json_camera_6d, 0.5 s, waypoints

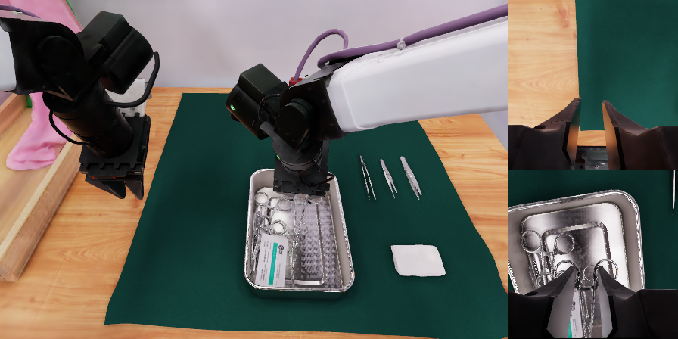R 79 34 556, 18 17 97, 98 9 -20, 25. L -186 29 505, 1 41 91, 100 1 -2, 25. Camera 494, -1 -71 -70
{"right": {"position": [0.079, 0.034, 0.556], "rotation": [0.120, -0.981, 0.154, 0.976, 0.087, -0.201], "gripper": 0.025}, "left": {"position": [-0.186, 0.029, 0.505], "rotation": [0.016, -0.913, 0.407, 1.000, 0.008, -0.020], "gripper": 0.025}}

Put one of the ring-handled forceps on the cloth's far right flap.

{"right": {"position": [0.073, 0.009, 0.551], "rotation": [0.146, -0.985, 0.092, 0.978, 0.129, -0.166], "gripper": 0.000}, "left": {"position": [-0.186, 0.029, 0.505], "rotation": [0.016, -0.913, 0.408, 1.000, 0.009, -0.020], "gripper": 0.026}}
